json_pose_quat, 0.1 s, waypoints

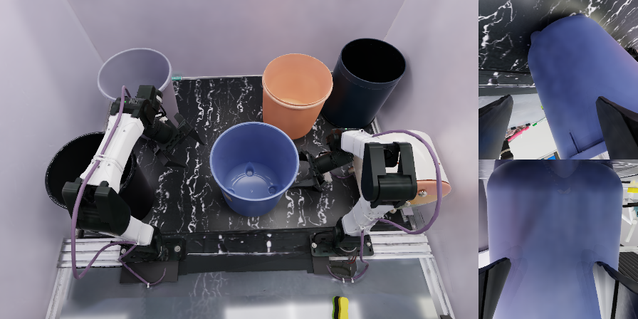R 215 -148 114, -16 83 -53, -98 -19 0, 87. L 254 171 209, 10 -46 -88, 61 -67 42, 86. Camera -160 20 937, 47 0 -88, -2 -100 -1
{"right": {"position": [0.215, -0.148, 0.114], "rotation": [0.307, -0.673, 0.559, 0.374], "gripper": 0.087}, "left": {"position": [0.254, 0.171, 0.209], "rotation": [0.240, 0.914, 0.325, -0.028], "gripper": 0.086}}

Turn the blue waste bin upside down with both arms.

{"right": {"position": [0.213, -0.147, 0.117], "rotation": [0.309, -0.672, 0.557, 0.378]}, "left": {"position": [0.251, 0.154, 0.183], "rotation": [0.278, 0.866, 0.395, -0.130]}}
